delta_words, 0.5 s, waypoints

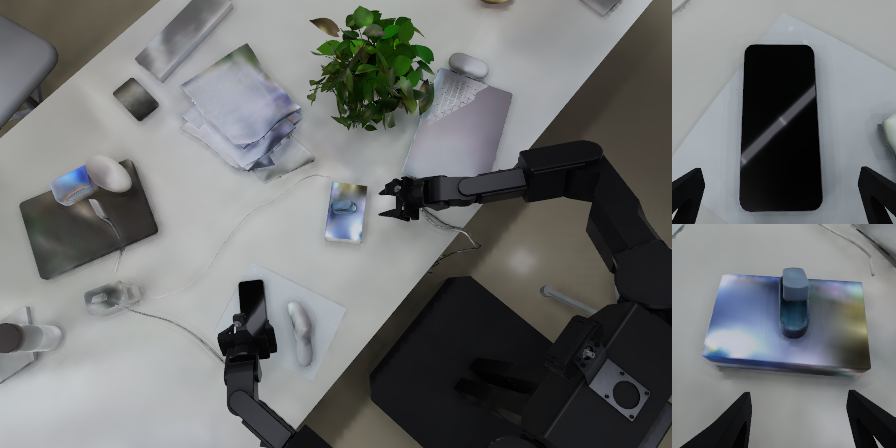R 127 1131 347, -75 66 3, 3 -1 100, 54. L -218 1164 30, -8 77 63, 99 0 12, 87. Camera 1244, 0 97 25, 100 0 0

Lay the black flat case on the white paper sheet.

R up 1 tipaway 0 open 1 L tipaway 0 open 1
